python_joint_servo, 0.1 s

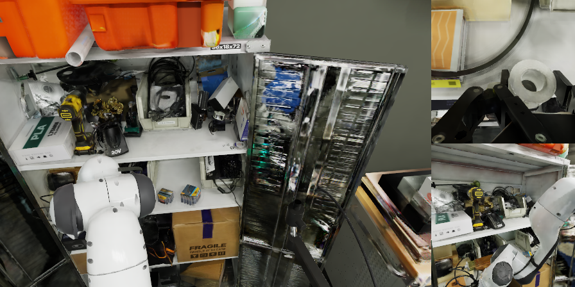R joints 12 46 15 -102 -116 154 -55, 659 316 25, 70 2 -71, 4 -100 0, 48. Camera -164 -149 1011, 79 -3 -61, -5 -100 0
arm.servo_j([0.215, 0.795, 0.263, -1.775, -2.024, 2.683, -0.964])
arm.gripper.move(0.048)

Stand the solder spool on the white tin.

arm.servo_j([0.235, 0.782, 0.262, -1.772, -1.885, 2.616, -0.998])
arm.gripper.move(0.008)
